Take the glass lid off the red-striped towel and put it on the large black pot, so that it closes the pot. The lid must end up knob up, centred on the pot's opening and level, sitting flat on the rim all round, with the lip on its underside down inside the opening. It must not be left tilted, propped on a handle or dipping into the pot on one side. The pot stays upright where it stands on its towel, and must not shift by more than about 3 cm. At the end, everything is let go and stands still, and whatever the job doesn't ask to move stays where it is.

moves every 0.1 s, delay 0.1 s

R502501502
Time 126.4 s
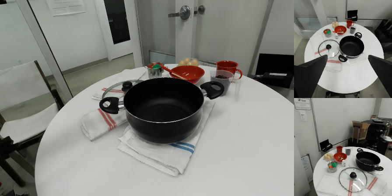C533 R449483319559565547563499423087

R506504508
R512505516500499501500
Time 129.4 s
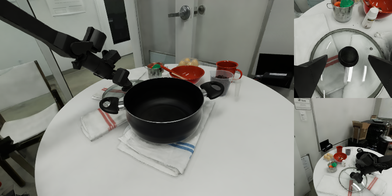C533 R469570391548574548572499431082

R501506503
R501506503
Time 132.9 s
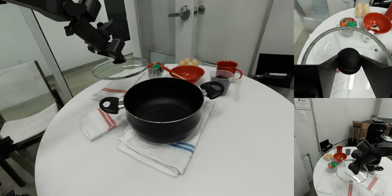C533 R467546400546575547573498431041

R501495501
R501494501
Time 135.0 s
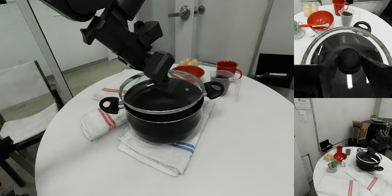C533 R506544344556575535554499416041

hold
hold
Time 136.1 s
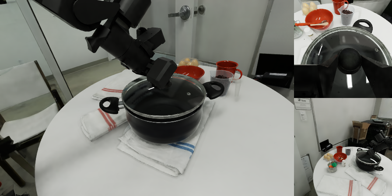C533 R507548344556575535553500416041

R500503499
R500505500
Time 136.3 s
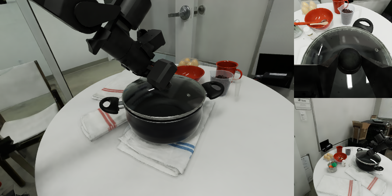C533 R507549344556575535554500416041

R500505500
R500505500
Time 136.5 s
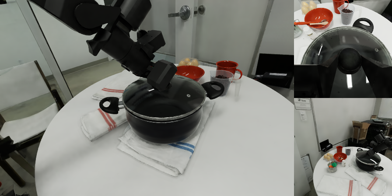C533 R507550344556574536554500416041

R500505500
R500505500
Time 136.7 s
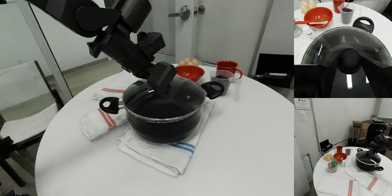C533 R507551344556575535554500416041

R500505500
R500505500
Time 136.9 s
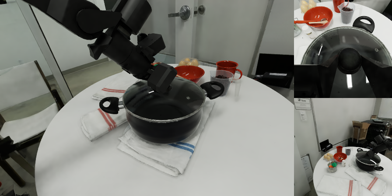C533 R507552344556575536554500416041

R500504500
R499504500
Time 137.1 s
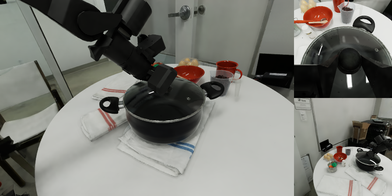C533 R507552344557574536554500416041

R499506500
R498506499
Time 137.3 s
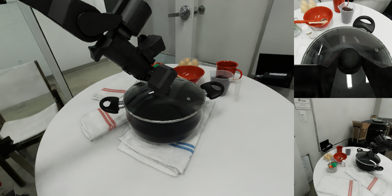C533 R507552344557574536554500416041

R498505499500500501532
R499504499499500501532
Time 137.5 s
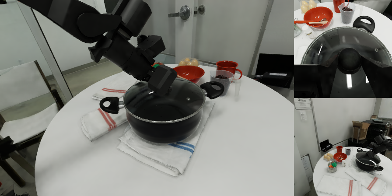C533 R507552344557574536554500416042

R499503499499500500530
R499504500499500500509
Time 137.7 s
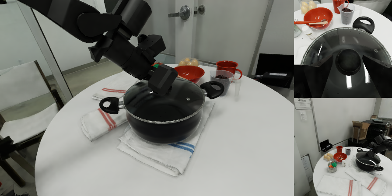C533 R508552344557573536554500416069

R498506499
R499504499
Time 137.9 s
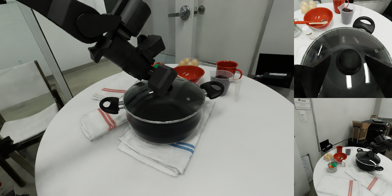C533 R507552344557573536554500416072

R499502500
hold
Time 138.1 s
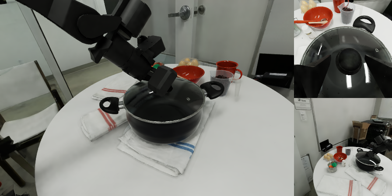C533 R507553344557574536554500416072

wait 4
R497495498
R490479493
R481462487
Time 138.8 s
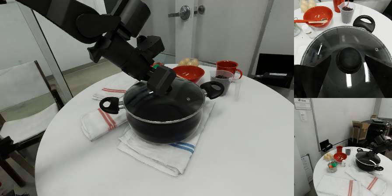C533 R506551344557574536554500416072

R474455482
R474460482
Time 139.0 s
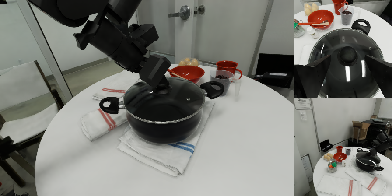C533 R502543341557574536554500416072

R480474487
R491489495
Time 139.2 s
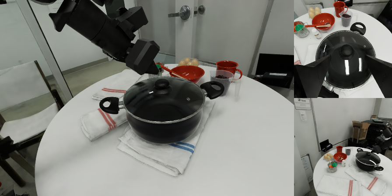C533 R498535338557574536554499416072

R498498499
hold
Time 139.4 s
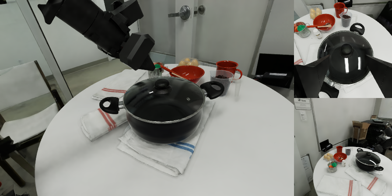C533 R496533337557573536554499416072

hold
hold
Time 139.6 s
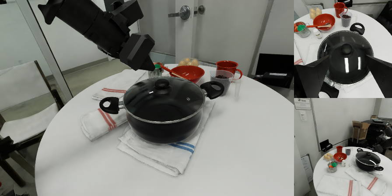C533 R496533337557574536554499416072

hold
hold
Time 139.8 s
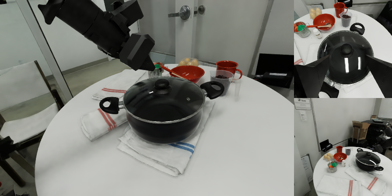C533 R496533337557574536554499416072

hold
hold
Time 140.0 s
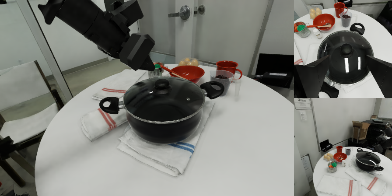C533 R496533337557574536554499416072

hold
hold
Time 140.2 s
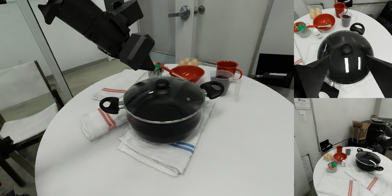C533 R496533337557574536554499416072

hold
hold
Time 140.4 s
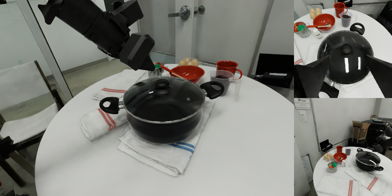C533 R496533337557574536554499416072

hold
hold
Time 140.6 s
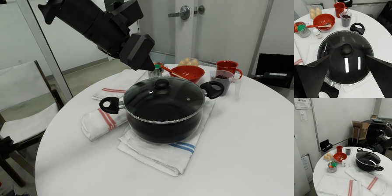C533 R496533337557574536554499416072

done
